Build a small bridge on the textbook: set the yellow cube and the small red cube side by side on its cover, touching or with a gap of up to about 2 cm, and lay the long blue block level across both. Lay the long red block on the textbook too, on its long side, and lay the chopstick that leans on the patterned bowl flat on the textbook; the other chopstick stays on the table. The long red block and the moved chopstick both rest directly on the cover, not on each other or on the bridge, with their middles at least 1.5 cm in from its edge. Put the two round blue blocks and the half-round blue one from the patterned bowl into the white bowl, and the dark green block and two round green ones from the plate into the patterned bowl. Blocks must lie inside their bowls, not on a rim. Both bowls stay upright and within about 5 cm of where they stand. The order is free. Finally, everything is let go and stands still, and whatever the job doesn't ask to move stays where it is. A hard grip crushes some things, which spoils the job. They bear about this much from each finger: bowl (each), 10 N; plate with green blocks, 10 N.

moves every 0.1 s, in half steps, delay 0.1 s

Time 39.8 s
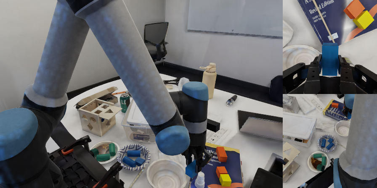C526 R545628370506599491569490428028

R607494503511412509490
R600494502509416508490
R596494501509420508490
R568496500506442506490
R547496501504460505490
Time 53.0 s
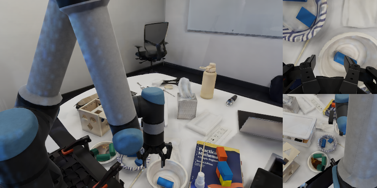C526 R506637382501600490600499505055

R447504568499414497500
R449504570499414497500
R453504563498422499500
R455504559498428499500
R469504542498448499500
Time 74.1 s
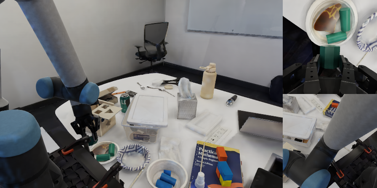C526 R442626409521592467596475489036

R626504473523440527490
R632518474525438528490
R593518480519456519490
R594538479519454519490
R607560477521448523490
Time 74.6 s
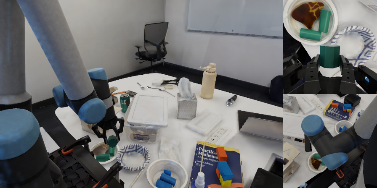C526 R466626404512599490596490525036

R632586470524438529490
R619584476523444527490
R586564483517460518490
R558542487511472512490
R525516494504488505490
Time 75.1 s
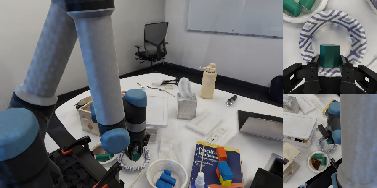C526 R490642399494600508580500560036

R511508497
hold
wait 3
R499510502514502509490
R498524503526504519490
R499528502523504517490
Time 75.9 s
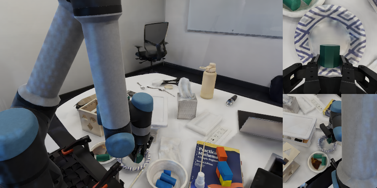C526 R492645399490599513578500562036

R499524502509502508490
R500514500
R500510500
R500504500500500500514
R500502500500500500508
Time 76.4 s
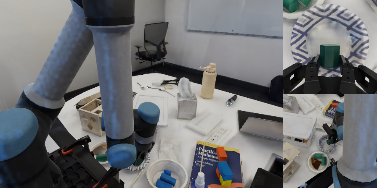C526 R492649399484597520579500561036

R500500500500500500508
hold
hold
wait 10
R500486500
R500472500
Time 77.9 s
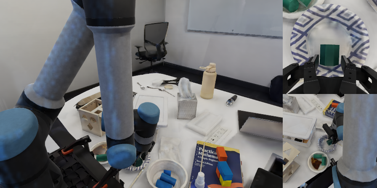C526 R492649399484597520579500561044

R485464505495506497540
R468468510490514496540
R427470522478530491539
R403468531471542486525
R374466539461554483513
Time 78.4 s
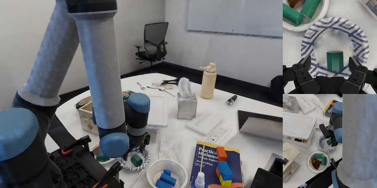C526 R484642401490599513586502551079

R368462540460558482500
R372468538461554483500
R384476533466550483500
R421496521474534488500
R447506514482524491500
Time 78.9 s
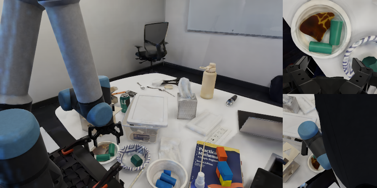C526 R456636409502599485599500512085

R479508503493510496500
R489502503
hold
hold
hold
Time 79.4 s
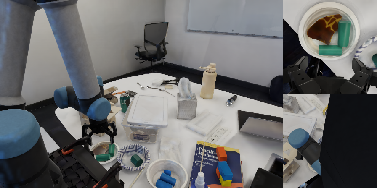C526 R451637410504598479600497504085

R502514501491502499491
R502528501483504497491
R502544497486504496492
R502548489494502498500
R501546487
R501540487
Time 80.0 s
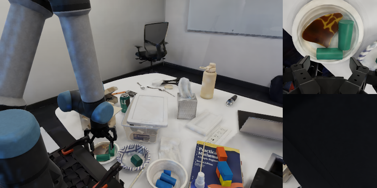C526 R452644410505596472600496503076

R500532488
R499526490
R500516493
R499510494
R500506496
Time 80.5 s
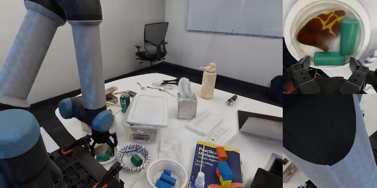C526 R452650408505596472600496503076

R499504497
R499500497500500500470
R499498497500500500470
R499498497500500500472
R500500500500500500488
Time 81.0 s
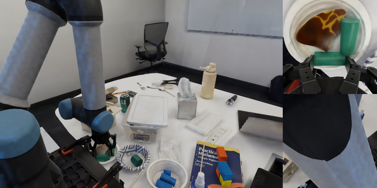C526 R452650408505596472600496503057

R500500500500500500488
R500500500500500500488
R498486496
R494474494
R505442492506502499490
R515422491512504500490
R553424498526508500490
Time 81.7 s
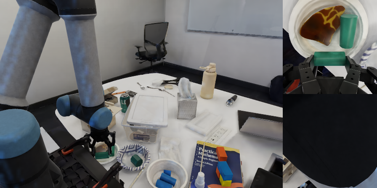C526 R452644407505596474600496502057

R582444505535510501490
R616478514545514500490
R630494518549516500490
R628524519547516501490
R614538518542514501490
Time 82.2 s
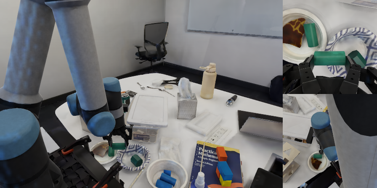C526 R474636409503600504600497491057

R580542512529508502490
R552532507521506501490
R522516502509502501490
R511508502
hold
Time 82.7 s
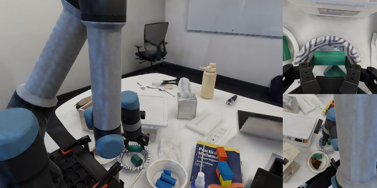C526 R488642411503597523599500485057

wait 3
R500510500
R500520500
R499530502
R500530500
R500528500
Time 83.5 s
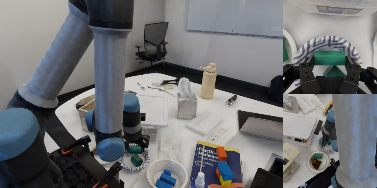C526 R489646411503597523599500485057

R500522500
R502514501
R500508500
R500504500500500500514
R500502500500500500508
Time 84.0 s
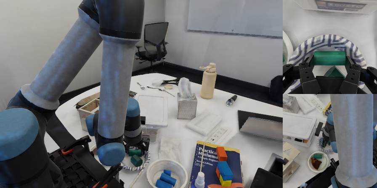C526 R489649411503597523599500485057

R500502500500500500508
hold
hold
hold
hold
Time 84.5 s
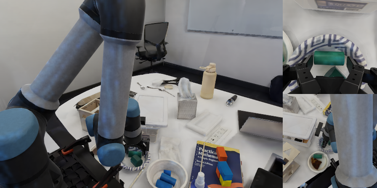C526 R489650411503597523599500485065

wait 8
R494486498499508502500
R487472499498516503500
R473458502495536508520
R461458506493550512520
R448462512491568518518
R441470515490576520500
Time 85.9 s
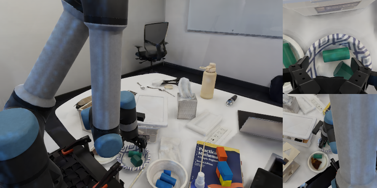C526 R483643412503598519592505461083

R439472518490580520500
R439474518488578519500
R439472518490578520500
R437474517490580520500
R443482516491574518500
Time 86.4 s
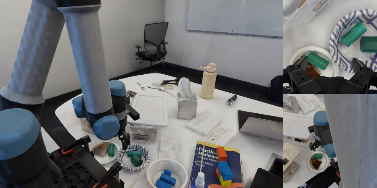C526 R470637416496599511551511414085

R447492516490566515500
R464502513494546510500
R475508510496532507500
R488506504500514504500
R493502503501506503500
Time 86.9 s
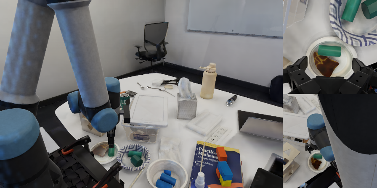C526 R461637418490599508511509401085

hold
hold
hold
R497514501500500500487
R496526502499500502487
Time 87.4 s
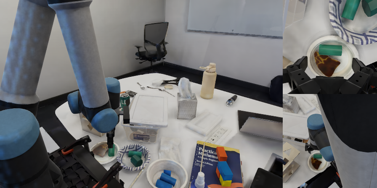C526 R461637419490599509510510401084

R493544503499500502489
R493548503
R493548503
R495540504
R496532502
